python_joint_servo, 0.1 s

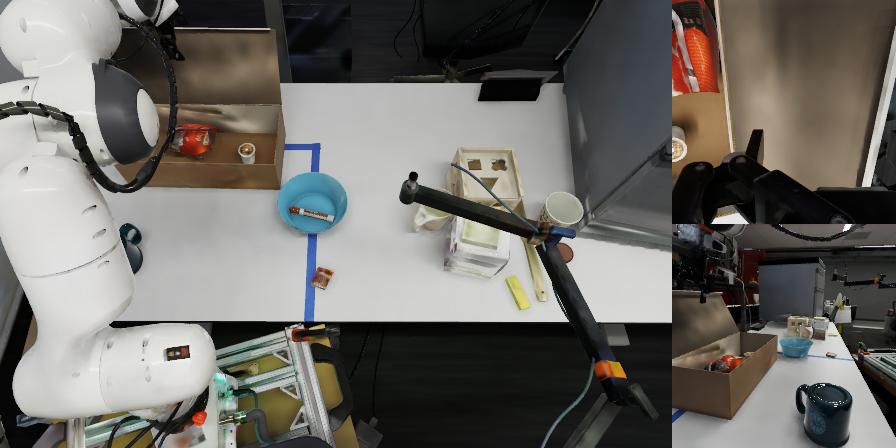R joints -9 34 1 -82 -13 131 107, 772 -142 276, 24 -20 -95, 91 -28 29, 89. Camera -167 -259 1012, 43 -13 -89, -28 -96 0
arm.servo_j([-0.154, 0.597, 0.016, -1.424, -0.232, 2.287, 1.869])
arm.gripper.move(0.089)

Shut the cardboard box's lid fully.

arm.servo_j([-0.151, 0.580, 0.014, -1.507, -0.237, 2.362, 1.888])
